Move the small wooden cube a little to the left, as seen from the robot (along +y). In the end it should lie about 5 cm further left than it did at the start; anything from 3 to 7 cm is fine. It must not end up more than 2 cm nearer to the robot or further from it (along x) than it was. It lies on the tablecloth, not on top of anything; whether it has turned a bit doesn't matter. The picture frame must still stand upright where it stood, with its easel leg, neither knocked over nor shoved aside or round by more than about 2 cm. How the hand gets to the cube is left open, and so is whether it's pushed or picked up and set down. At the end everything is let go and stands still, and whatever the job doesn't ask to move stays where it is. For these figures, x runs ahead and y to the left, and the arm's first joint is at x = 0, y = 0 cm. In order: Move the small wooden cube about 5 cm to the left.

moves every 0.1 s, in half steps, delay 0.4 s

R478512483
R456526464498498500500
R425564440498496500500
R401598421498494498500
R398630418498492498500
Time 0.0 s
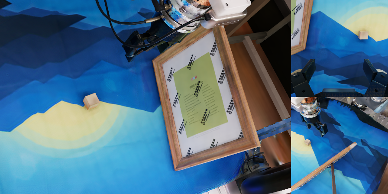C556 R560644349499600502587500548083

R401654421498492498500
R425644442498494498500
R447630459498494500500
R467592477
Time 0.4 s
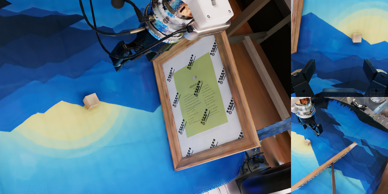C556 R553650343499600501587500550083

R481560487
R491534495
R494518497
R496508499
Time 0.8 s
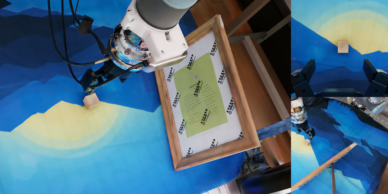C556 R543667335500600501585500552083

R498504500
hold
hold
hold
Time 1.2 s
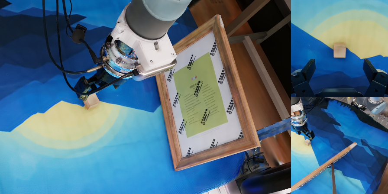C556 R542672334500600500585500553083

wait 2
R500510500
R500522498
R500544498
R498562498
R498572498
R498576498
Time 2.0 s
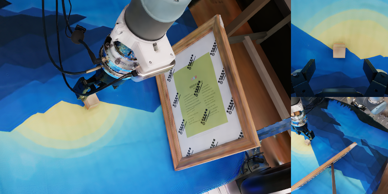C556 R541673334500600500585500553083

R500568500
R500556500
R500538500500500500460
R500524500500500500460
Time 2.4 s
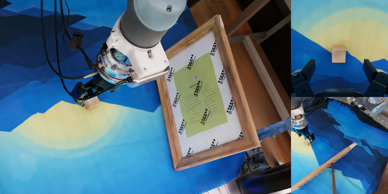C556 R541679334500600500585500553083

R500514500500500500460
R500506500
R500502500500500500460
R500500500500500500460
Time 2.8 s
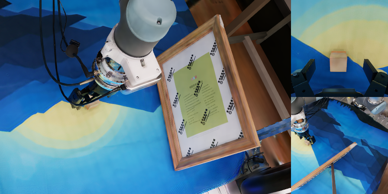C556 R541686334500600500585500553083

R500498500500500500460
R500498500500500500460
R500498500500500500469
R500498500500500500469
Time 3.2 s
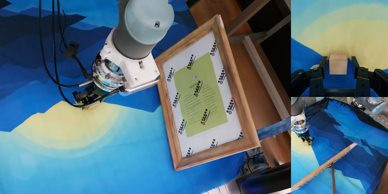C556 R541688334500600500585500553044

R500498500500500500469
hold
hold
hold
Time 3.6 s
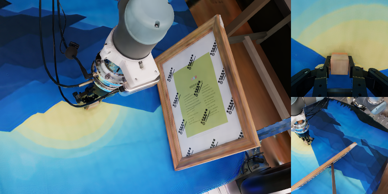C556 R541688334500600500585500553030

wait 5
R502492500
R504486501
R513478506
R521472511
R536474517
R547476522
R553488525
R557498528
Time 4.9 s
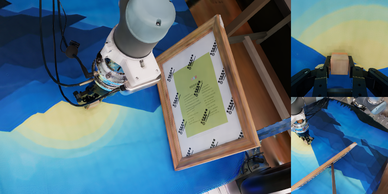C556 R541686334500600500585500553030

R549512525
R544522522
R530526516
R521526511
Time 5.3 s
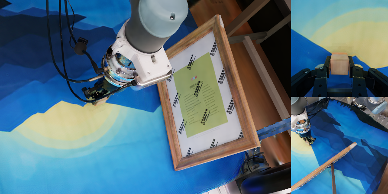C556 R546683336500600500585500553030

R513522508
R507518505
R503512504
R503510504
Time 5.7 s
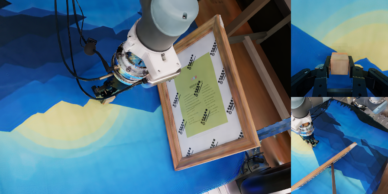C556 R551685338500600500585500553030

R501508504
R502504502
hold
hold
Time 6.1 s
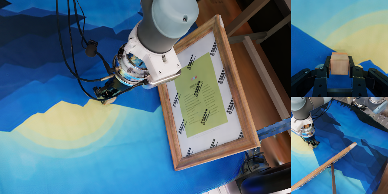C556 R552686339500600500585500553030

hold
hold
R500498500500500500540
R500496500500500500540
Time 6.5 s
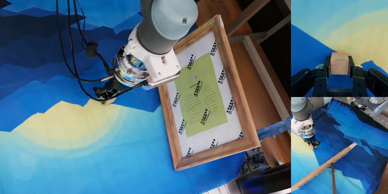C556 R553687339500600500585500553030

R500492500498500500540
R500488500498500500540
R500470498498500500540
R500452500500500500529
R500430498500500500514
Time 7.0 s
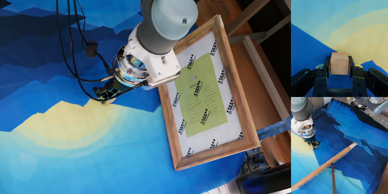C556 R553687339500600501585500553034

R500414500500500500513
R500408500500500500506
R500406500
R500418500
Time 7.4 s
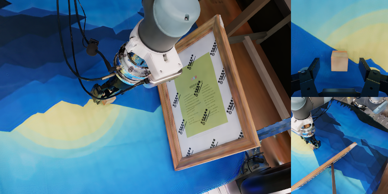C556 R553685339500600500585500553074

R500432500
R500452500
R500470500
R500482500
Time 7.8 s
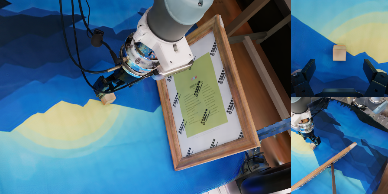C556 R553674339500600501585500553083

R500490500
R500494500
R500496500
hold
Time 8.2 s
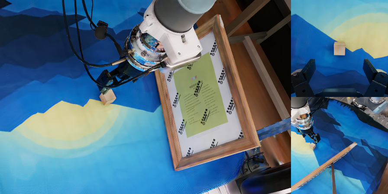C556 R553668339500600501585500553083

hold
hold
hold
hold
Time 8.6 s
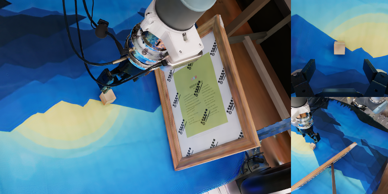C556 R553667339500600500585500553083

hold
hold
hold
hold
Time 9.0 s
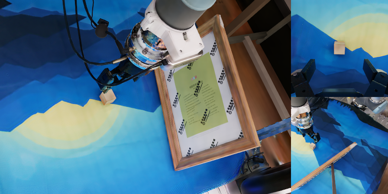C556 R553667339500600500585500553083

hold
hold
hold
hold
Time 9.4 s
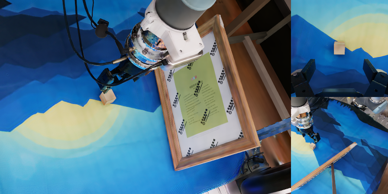C556 R553667339500600500585500553083

hold
hold
hold
hold
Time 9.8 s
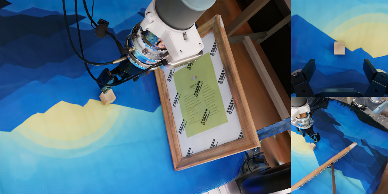C556 R553667339500600500585500553083

done
